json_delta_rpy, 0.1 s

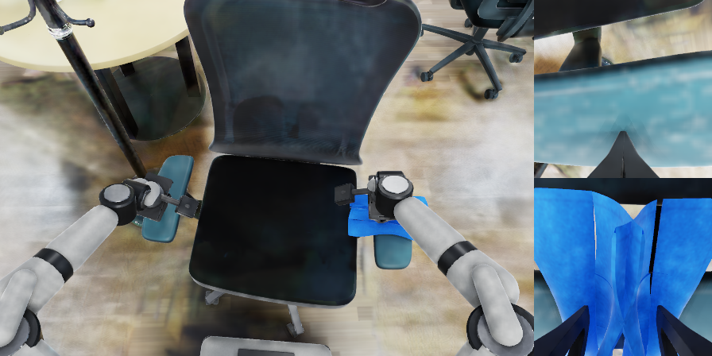R 443 -254 254, -1 -17 -98, 100 -1 -1, 47. L 429 294 228, 17 3 -99, -96 23 -15, 0. Camera 44 7 1123, 48 2 -88, 7 -100 1

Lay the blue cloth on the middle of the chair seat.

{"right": {"grip": 0.40}, "left": {"position": {"x": -0.3, "y": 0.5, "z": 0.0}}}
